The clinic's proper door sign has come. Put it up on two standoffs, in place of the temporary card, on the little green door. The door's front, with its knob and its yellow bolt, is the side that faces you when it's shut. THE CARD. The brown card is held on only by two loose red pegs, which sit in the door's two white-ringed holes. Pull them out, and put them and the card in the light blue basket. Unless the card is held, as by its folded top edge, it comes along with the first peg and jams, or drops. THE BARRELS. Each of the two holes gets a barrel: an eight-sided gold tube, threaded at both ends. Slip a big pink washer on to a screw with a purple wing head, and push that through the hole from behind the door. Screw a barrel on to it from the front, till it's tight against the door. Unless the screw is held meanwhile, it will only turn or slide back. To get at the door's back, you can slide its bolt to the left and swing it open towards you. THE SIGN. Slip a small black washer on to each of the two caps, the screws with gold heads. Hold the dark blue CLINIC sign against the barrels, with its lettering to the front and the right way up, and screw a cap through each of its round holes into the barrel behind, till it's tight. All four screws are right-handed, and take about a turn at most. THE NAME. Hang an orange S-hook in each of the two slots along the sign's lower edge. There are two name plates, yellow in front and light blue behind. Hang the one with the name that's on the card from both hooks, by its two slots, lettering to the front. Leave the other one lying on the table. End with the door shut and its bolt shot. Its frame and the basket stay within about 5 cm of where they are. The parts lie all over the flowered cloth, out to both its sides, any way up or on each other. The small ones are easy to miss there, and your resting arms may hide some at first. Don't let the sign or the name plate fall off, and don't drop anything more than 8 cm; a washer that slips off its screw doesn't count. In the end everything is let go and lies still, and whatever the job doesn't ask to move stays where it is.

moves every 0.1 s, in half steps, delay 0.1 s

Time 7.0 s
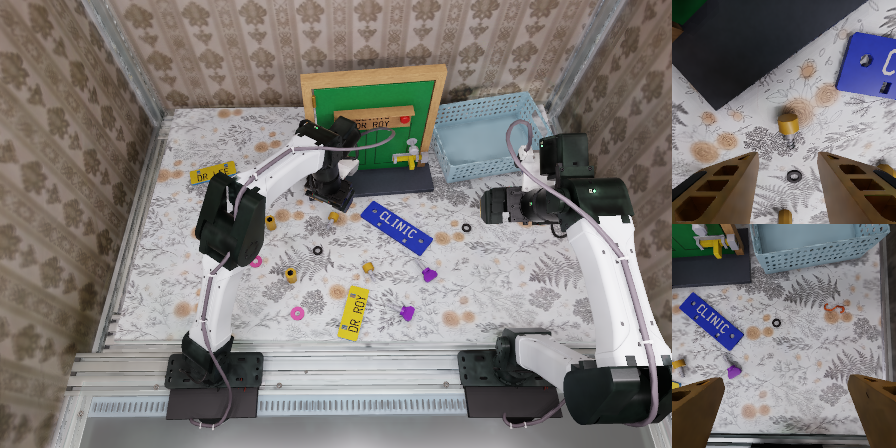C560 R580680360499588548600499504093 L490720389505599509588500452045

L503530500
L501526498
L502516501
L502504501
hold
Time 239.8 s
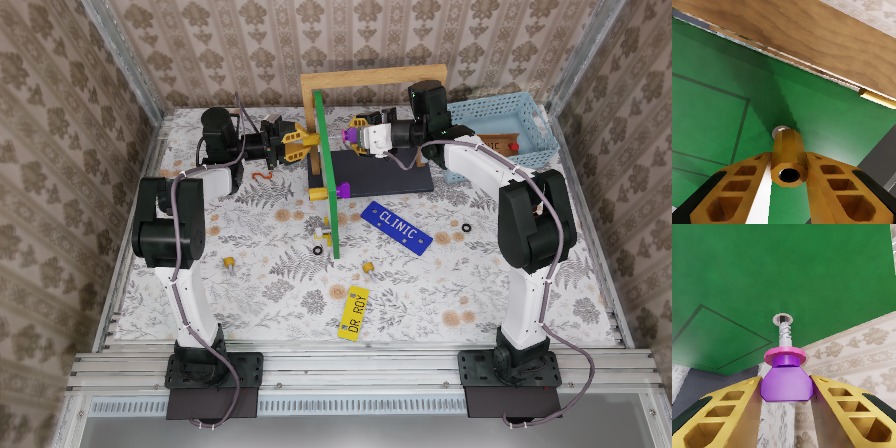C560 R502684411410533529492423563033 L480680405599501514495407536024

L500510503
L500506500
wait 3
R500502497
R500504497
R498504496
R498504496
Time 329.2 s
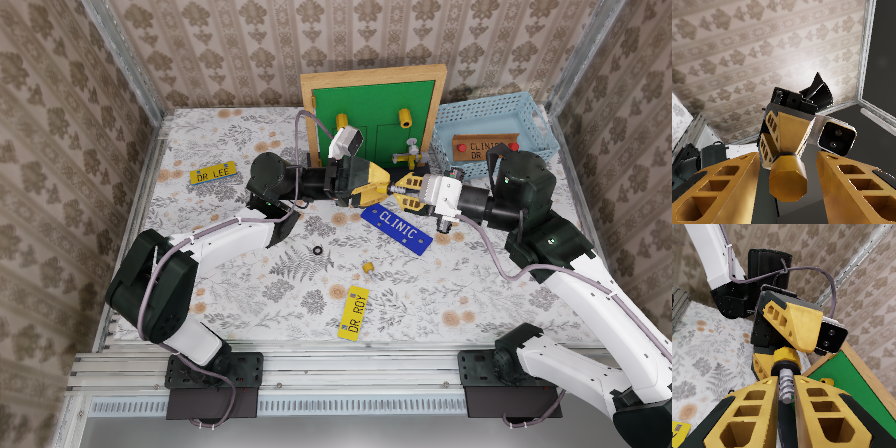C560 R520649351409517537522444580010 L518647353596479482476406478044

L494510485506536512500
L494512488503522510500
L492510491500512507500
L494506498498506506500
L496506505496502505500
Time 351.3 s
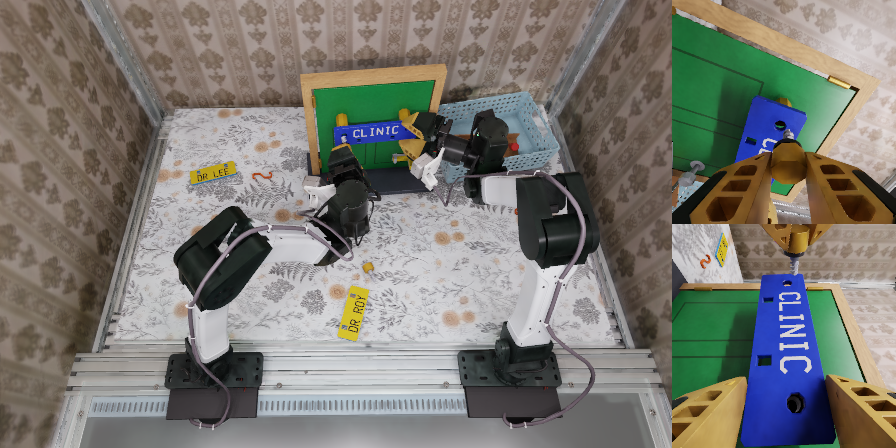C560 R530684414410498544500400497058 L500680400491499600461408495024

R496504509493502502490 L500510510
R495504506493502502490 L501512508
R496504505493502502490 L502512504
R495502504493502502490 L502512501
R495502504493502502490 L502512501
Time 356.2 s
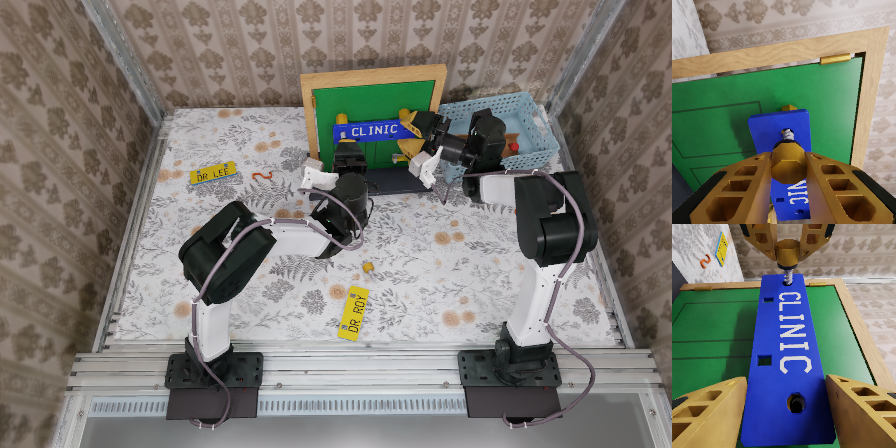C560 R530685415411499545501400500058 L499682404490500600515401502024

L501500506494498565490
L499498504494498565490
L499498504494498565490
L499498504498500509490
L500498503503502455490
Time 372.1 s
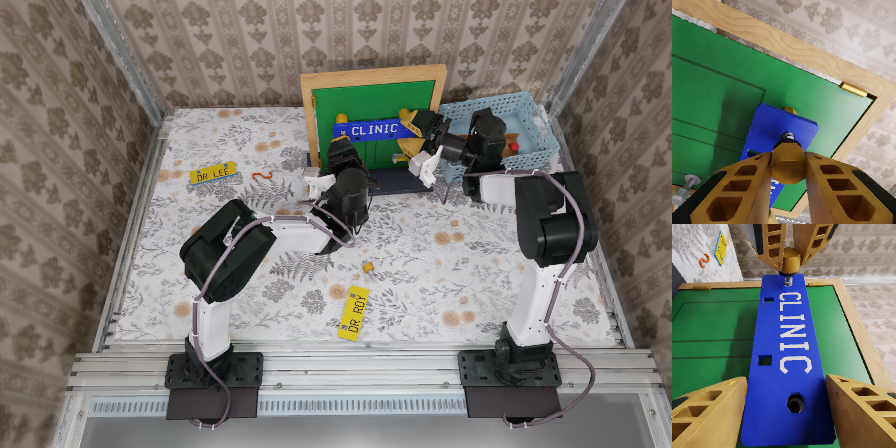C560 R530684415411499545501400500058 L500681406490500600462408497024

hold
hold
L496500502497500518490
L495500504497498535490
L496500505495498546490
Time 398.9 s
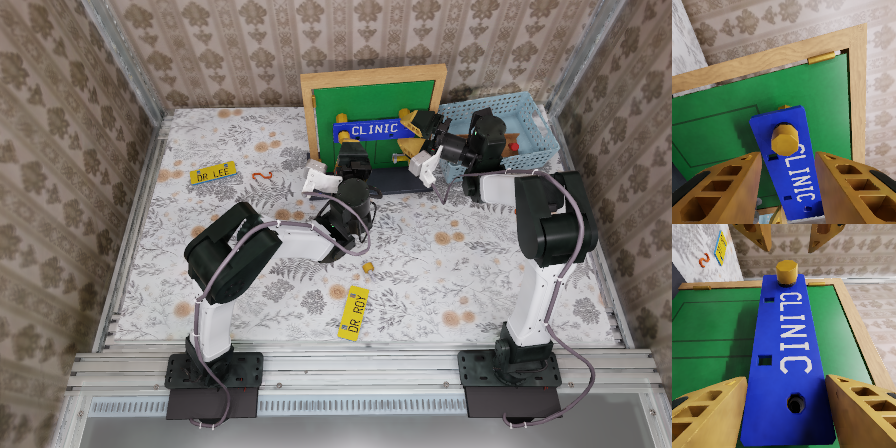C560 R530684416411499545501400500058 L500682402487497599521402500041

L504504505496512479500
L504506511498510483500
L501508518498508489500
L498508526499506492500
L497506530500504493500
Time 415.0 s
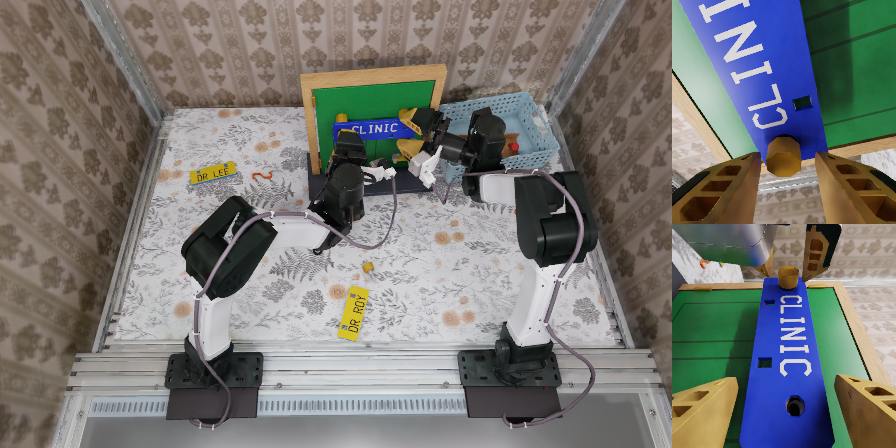C560 R529684415410499544500400499073 L497682410492499600473596499041

L503508472496502499500
L505518444490506500500
L508524436489506502500
L504550451476510502500
L494582471462510507500
L489586484463508510500
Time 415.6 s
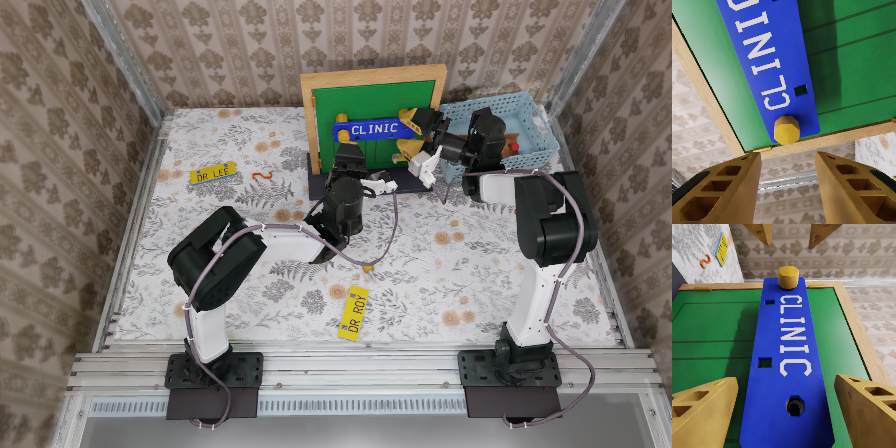C560 R529684415410499544500400499073 L497682400495502600475597497041

L492602484454512511500
L489614484447514511500
L483622482439516512500
L481626478436514512500
L482624474433514513500
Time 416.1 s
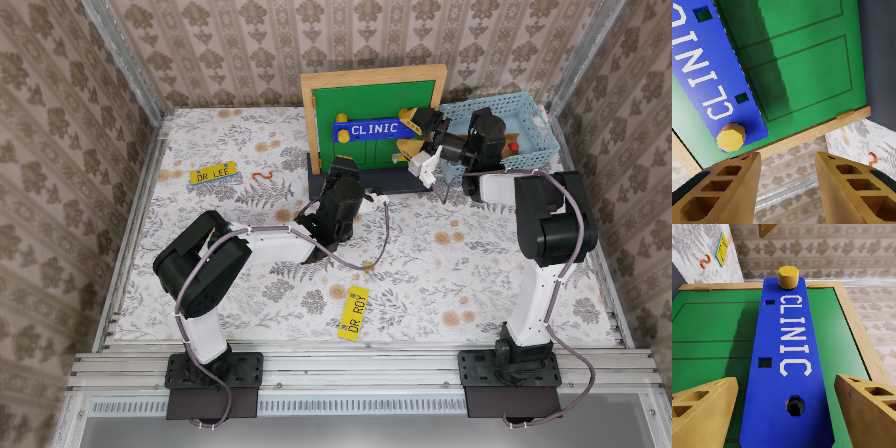C560 R529684415410499544500400499073 L495695398501525597471593476041

L487618470432514511500
L488602469432512511500
L493586470432510507500
L492578464434508505500
L485584456430506507500
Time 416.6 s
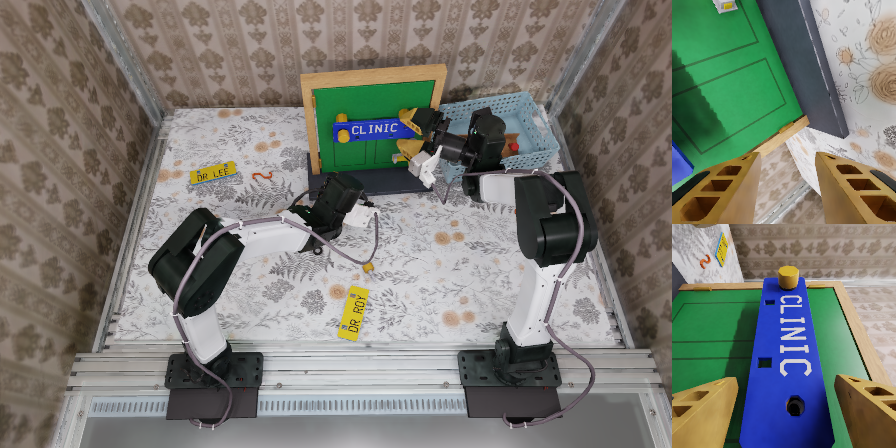C560 R529684415410499544500400499073 L492709395505556583465579449041

L479586447427504508500
L475588439424502508500
L473588430423500510500
L469588422420498510500
L466580412420496510500
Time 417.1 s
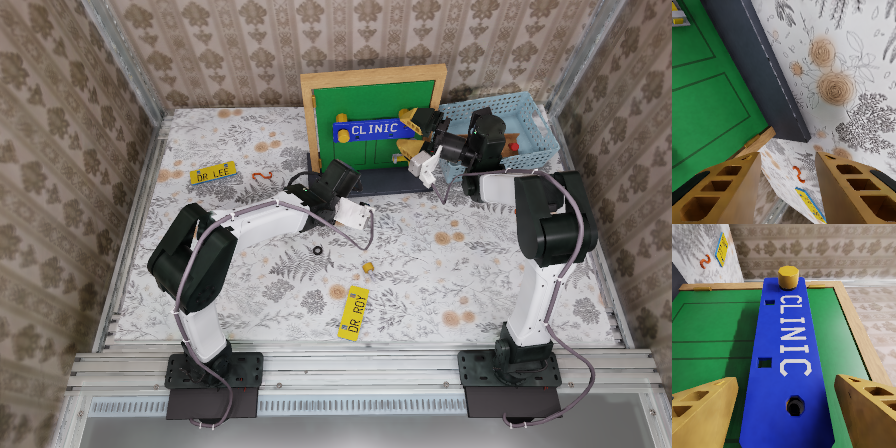C560 R529684415410499544500400499073 L490715390507578562465560428041

L464568408420494510500
L462556407421492509500
L464550408427490508500
L464544414434490508500
L470540420440492510500
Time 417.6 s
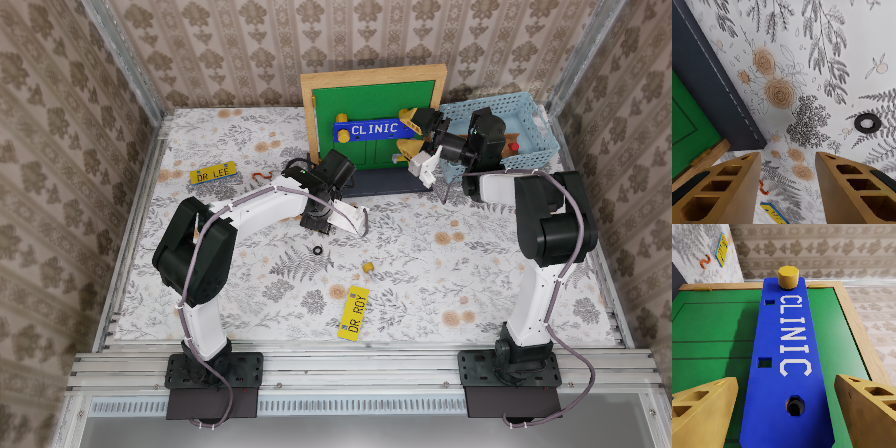C560 R529684415410499544500400499073 L486719381506593535469535412041

L474536428446494509500
L475530436451494509500
L475528439454492508500
L476526442456492509500
L477526443457494511500
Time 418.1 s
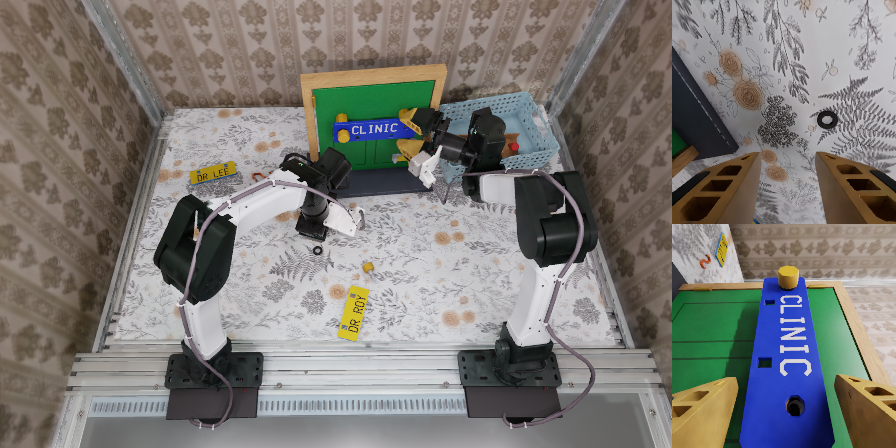C560 R529684415410499544500400499073 L484719375506598520471521406041

L478526446460494510500
L481526451463496510500
L482526457467496511500
L483526462470496510500
L483526465471496509500
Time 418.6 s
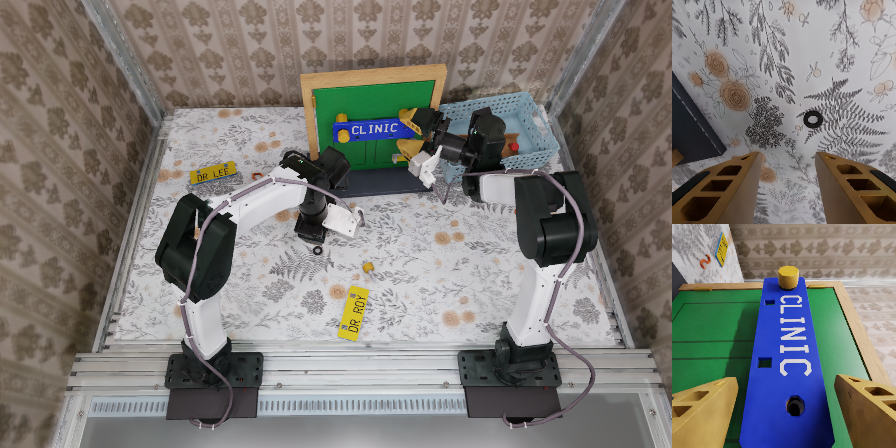C560 R529684415410499544500400499073 L484719373505599514473515405041

L483526465471498509500
L483526465473498510500
L483522465476498509500
L484514468481500508500
L486504475485500506500
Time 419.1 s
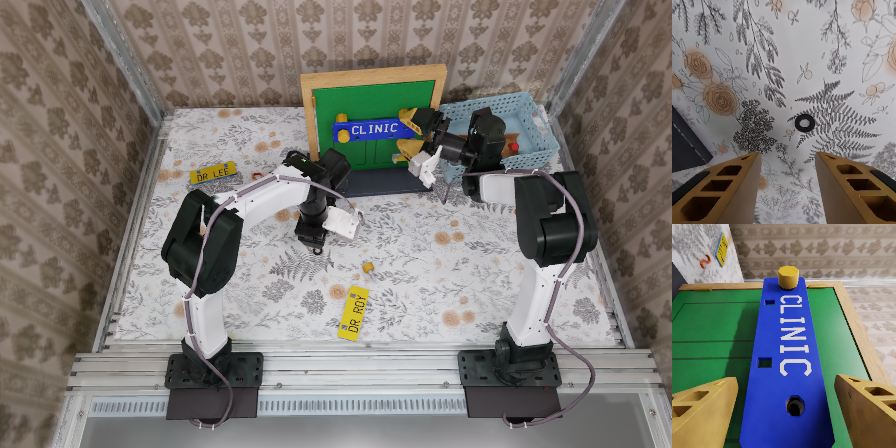C560 R529684415410499544500400499073 L483722371504600506474507404041

L489500484492500504500
L493500490495500504500
L495502494
L497502498
hold
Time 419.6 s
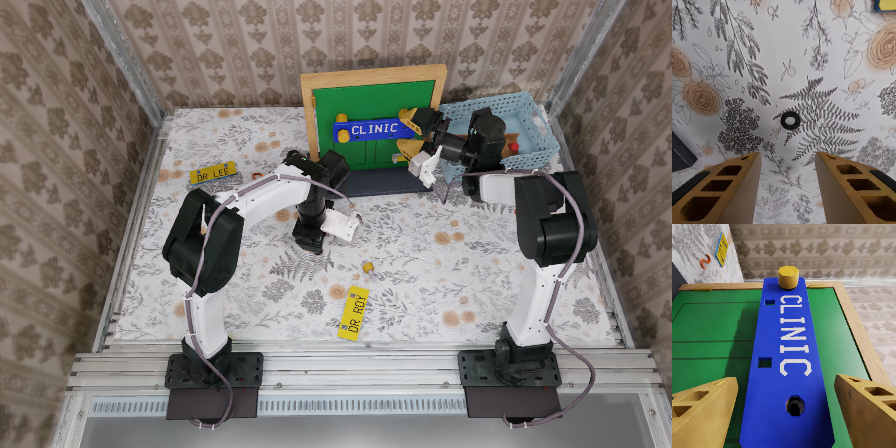C560 R529684415410499544500400499073 L482722368502600501474502403041

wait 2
L500524500
L500542500
L500556500
L500550503
L502542507
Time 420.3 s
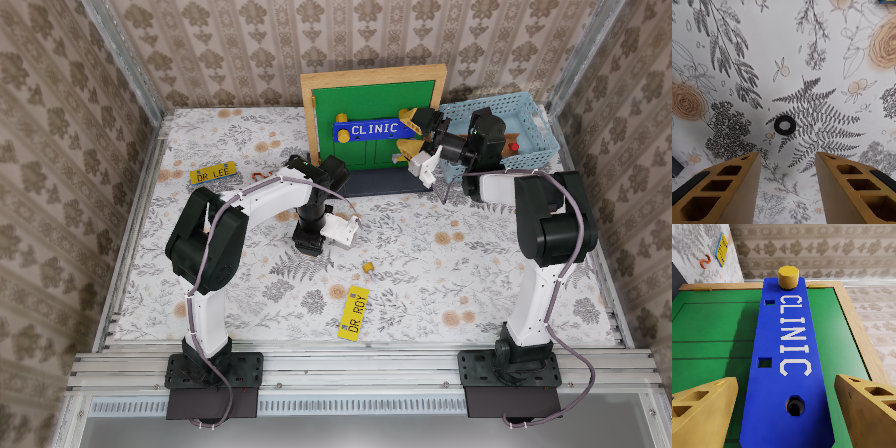C560 R529684415410499544500400499073 L481727367500600499474499403041

L506536509507498498500
L504536508507498498500
L502536507
L502534507
L502532507
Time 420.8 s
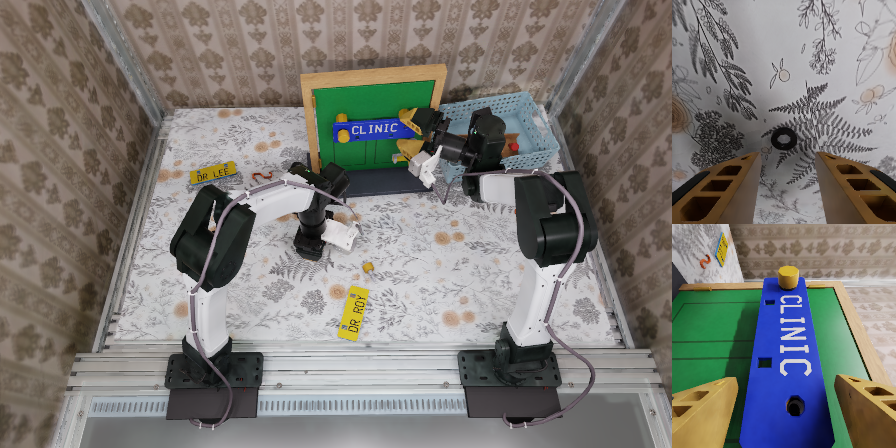C560 R529684415410499544500400499073 L481732367500600499474499403041

L502532507
L501530506
L501524506
L501518506
L502514504
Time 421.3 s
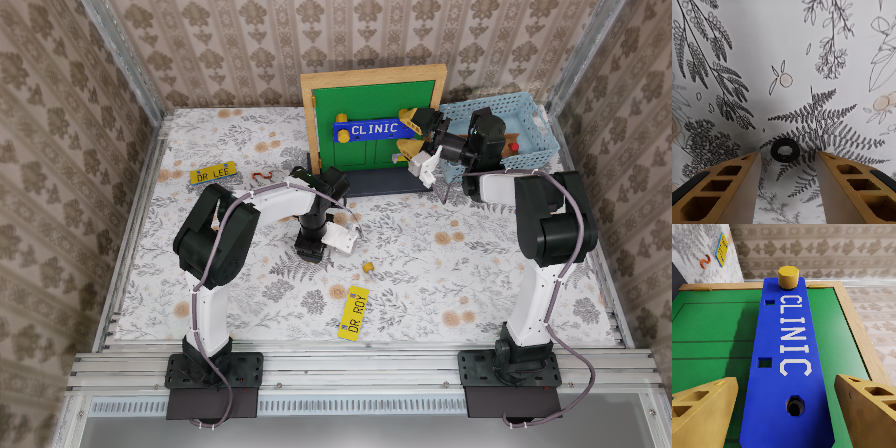C560 R529684415410499544500400499073 L481735367500600499475500403041

L500514503
L500512503
L500506503
L501502506
hold
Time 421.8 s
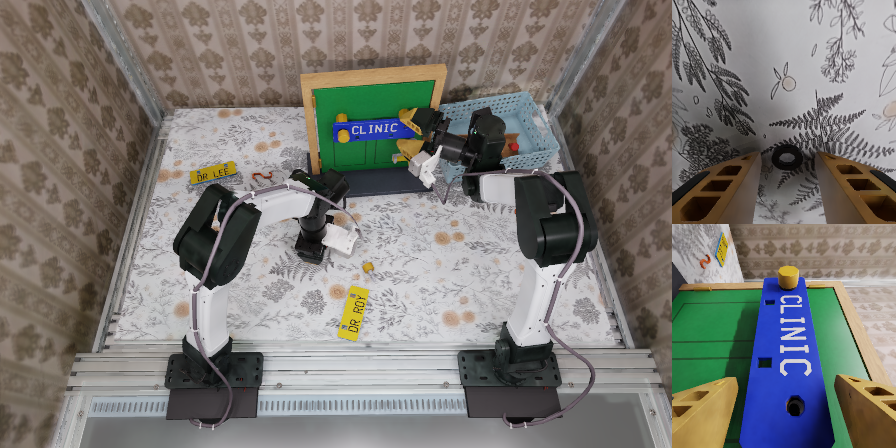C560 R529684415410499544500400499073 L481737368501600501475501403041

hold
L499500502499500502460
L499500502499500502460
L499500502502500501479
L499500502502500501478
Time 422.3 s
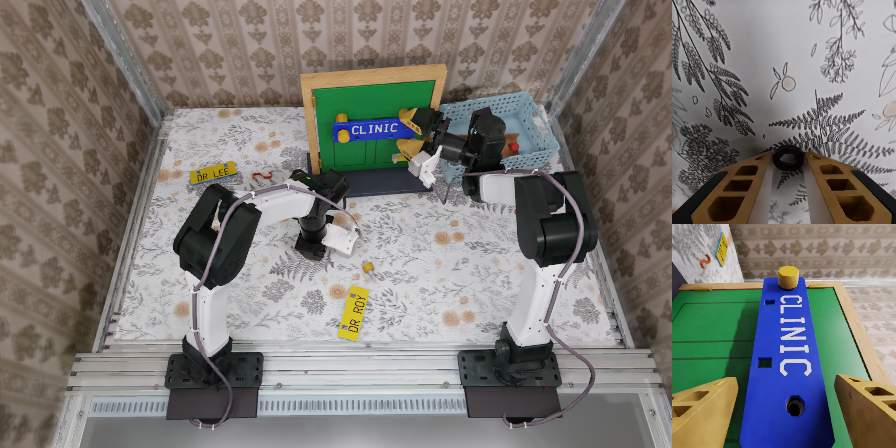C560 R529684415410499544500400499073 L481737368501600501475501403023

L499500502502500501478
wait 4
R500502470494504501500 L500490503
R500504440489508502500 L500480503
R502496437489508502500 L500478503
R495480456484514501500 L500468503
R491472486479522502500 L500456503
R489490494466528499500 L499446502
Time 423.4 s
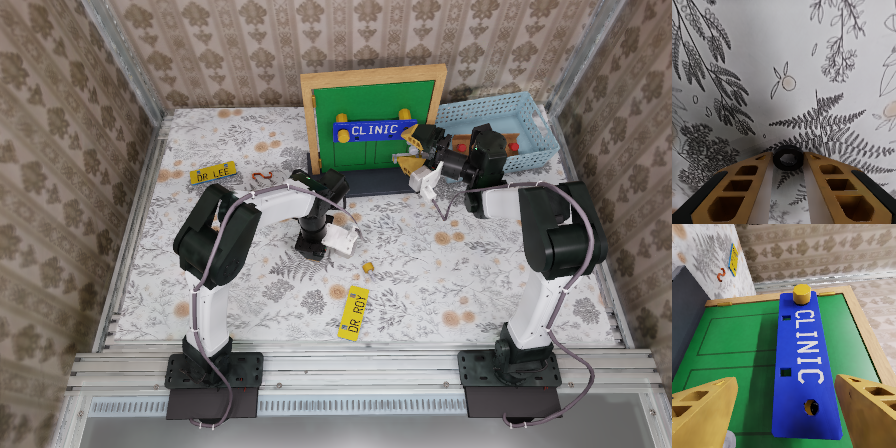C560 R530688407412504548500400510073 L481737368501600501475501403023

R492506497456530499500 L497438500
R492522497448528499500 L492432497501498498490
R492530497446528499500 L488428496
R488534493443524500500 L484424498506496495490
R484530491444522501500 L483422500508494493490
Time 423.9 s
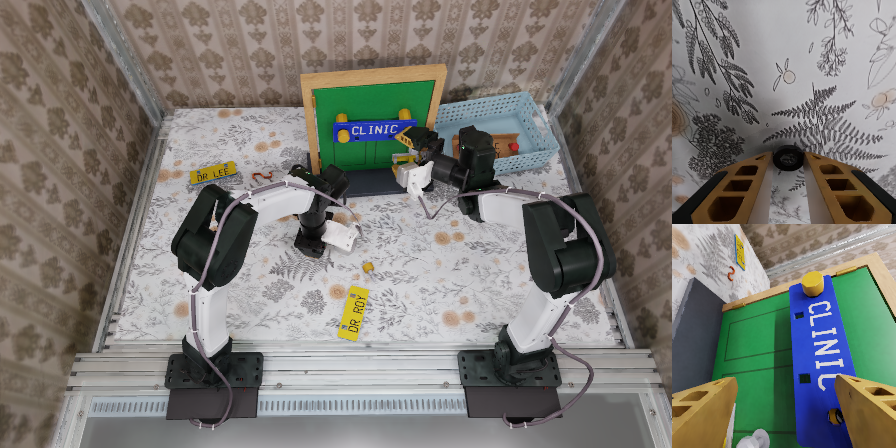C560 R527693406420520557503407537073 L481733368500600501475501403023

R480520490446518502500 L480424500510494493490
R477506490450518503500 L476428495508492493490
R473498493454516505500 L473436490506492495490
R471502489452516504500 L469442485505492496490
R472506484450516503500 L467448481505492496490
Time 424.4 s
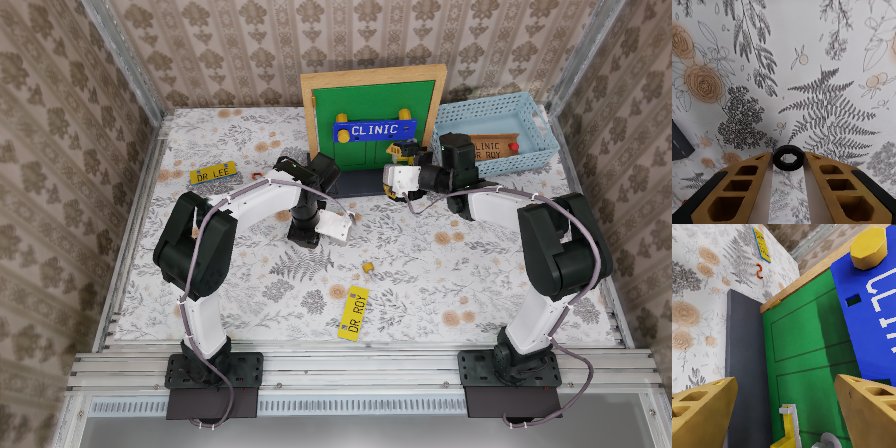C560 R523703402426541553507426567073 L478724370505600508480508402023

R472512481449516502500 L466450479505492496490
R474520475448516499500 L466450482506490495490
R475526474447518498500 L468450483506490495490
R475532469445518497500 L468452483508490493490
R477536468445520494500 L470454483508492493490
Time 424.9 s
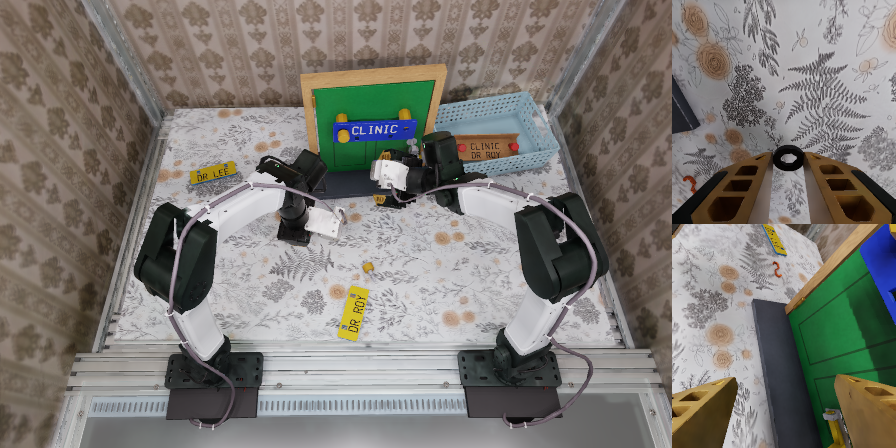C560 R518707398430555546514448584073 L474719369507599512485512402023

R480538463444520491500 L472456481508492493490
R481536458444522488500 L476454485508492493490
R483534455445522487500 L478456483509490492490
R486532452446524485500 L478456483509490492490
R491532448448524483500 L478458483509490492490
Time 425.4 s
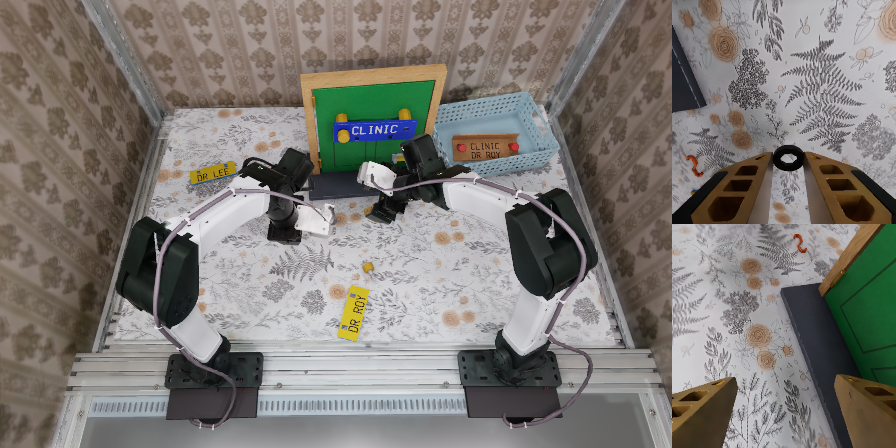C560 R513714389439573531524480595073 L469714368509598517491518402023

R495530446447526481500 L481458486509490492490
R499526442448526479500 L482460484509490492490
R500522440451526476500 L483460482509490492490
R505520436452528474500 L485460484509490492490
R509518434451528471500 L486458485509490492490
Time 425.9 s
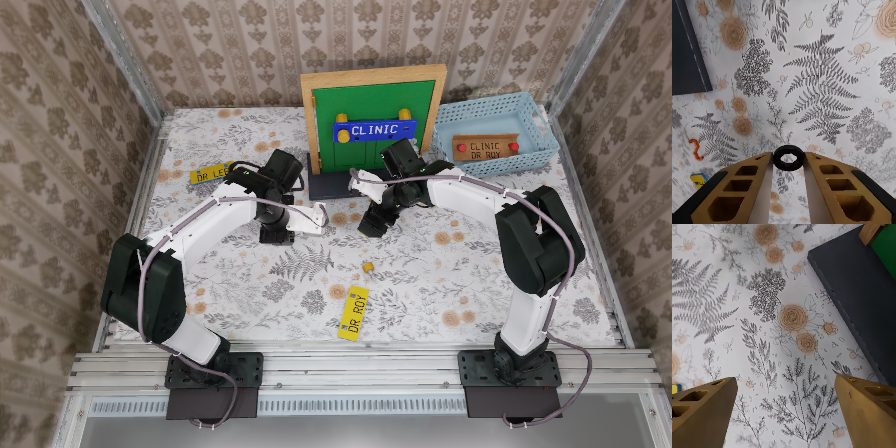C560 R511719379451586515537505593073 L466710366511597522498522402023

R513516435454530468500 L485460484509490492490
R518514436455532467500 L486462482509490492490
R519512437456532465500 L484464481509488492490
R521510438457534463500 L487464480509488492490
R523508442460534463500 L488464483507488490490
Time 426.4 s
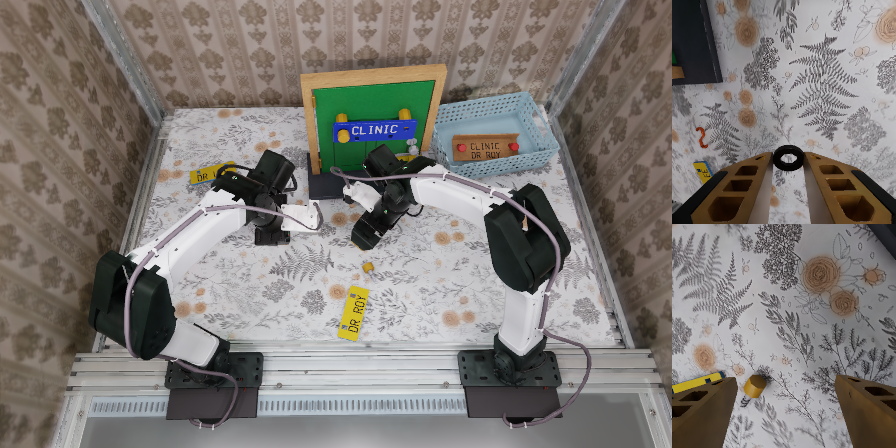C560 R512722369467595499555520581073 L464706365513595527504526404023

R522506444461536461500 L488462483507488490490
R525504446464536461500 L489464482507488490490
R525504449465538459500 L488466479507488490490
R526502452467538458500 L488466476506488492490
R526500452468538456500 L487466478506488492490
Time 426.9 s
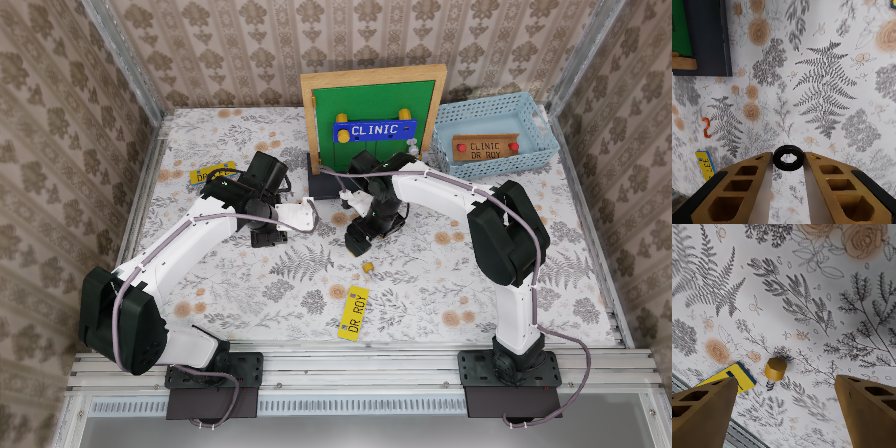C560 R512723362484598486575521563073 L463703363516594531512530405023

R526498455471536459500 L488468479506488492490
R529494454474532458500 L488472479506490492490
R529492457477528463500 L487474480505492494490
R527490460480526463500 L489474482505492494490
R528490459480524463500 L489474482505492494490
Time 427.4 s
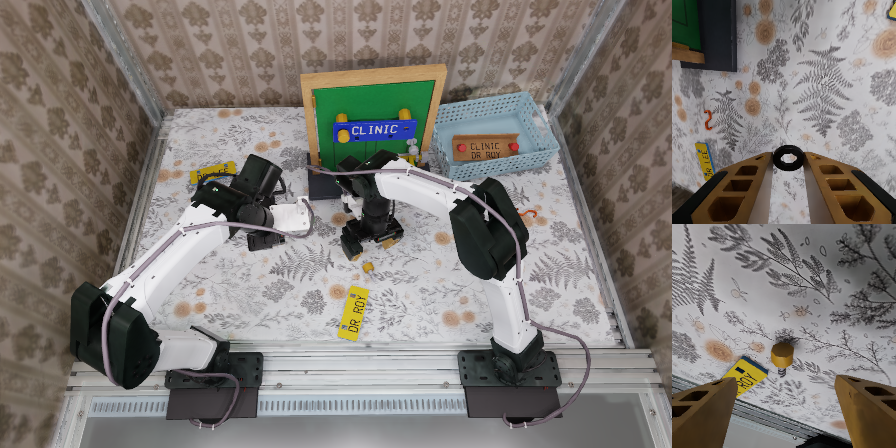C560 R513724357497597476589514543073 L462700361517592534518531407023

R527490460481524461500 L489474482506492495490
R528490466484516468500 L490476483506494495490
R526490472486508475500 L491480486505496496490
R525488476489502482500 L491482488
R520488480491500486500 L491484488
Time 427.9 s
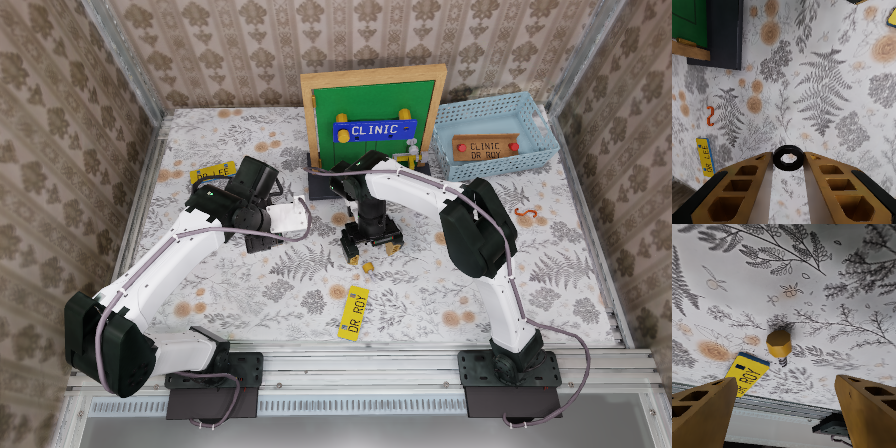C560 R514724354505595470595504531073 L462698360518591536521532408023

R519488482491498486500 L493484490
R519490482491498488500 L493484490
R518492483491498488500 L493486490
R518494483493498490500 L495492494
R512496487495498494500 L497498498
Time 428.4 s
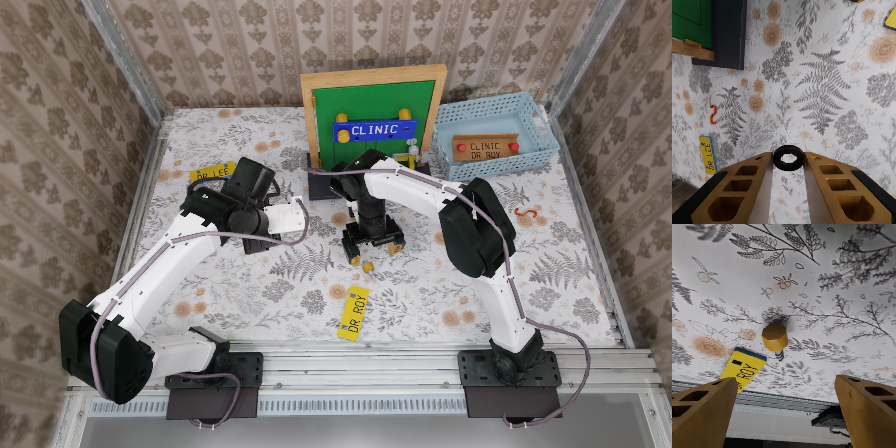C560 R515723353509594468595502531073 L461696359519591538522534409023

R506496492
R502498497
hold
hold
hold
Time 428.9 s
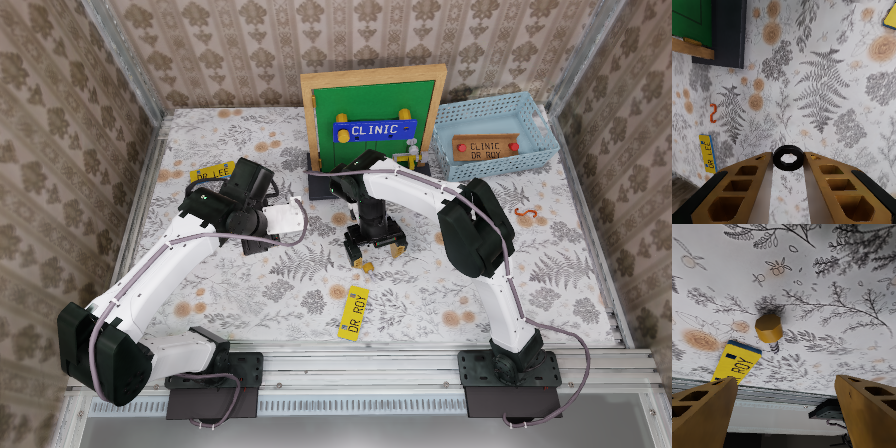C560 R516723352511593466595500531073 L461696359518591538522534409023

R493522502500496500471
R488540503500494500471
R482554504500492500484
R482546507502494501500
R482540511504494505500
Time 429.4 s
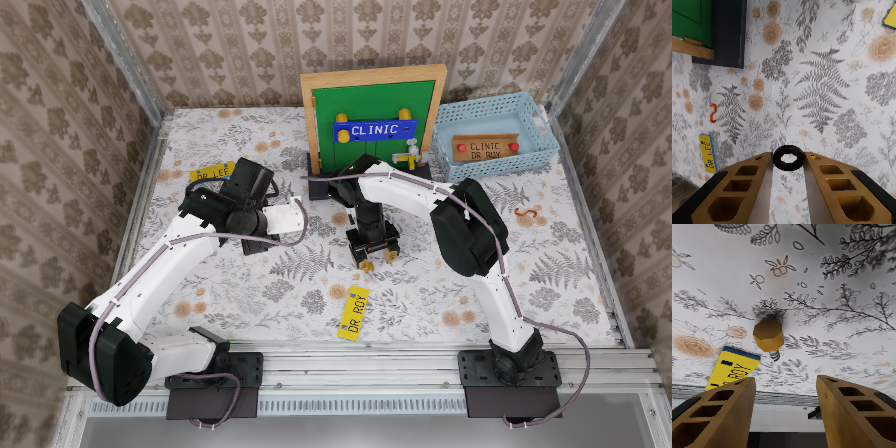C560 R516727351515592464595498532045 L461696359518591538522534409023

R482536514505494506500
R482536514505494506500
R482538511504494505500
R482534511504492505500
R482532511505494506500
